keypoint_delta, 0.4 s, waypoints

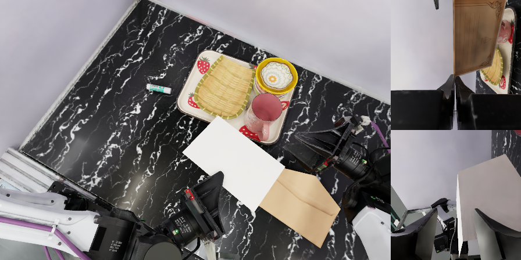R 225 539 153, -76 4 64, -9 98 -17, 50. L 48 514 63, 82 20 54, -13 98 -16, 1. Camera 766, 0 95 31, 100 0 0

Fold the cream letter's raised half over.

R500500500500504499500495501 L500497501501488504498497503
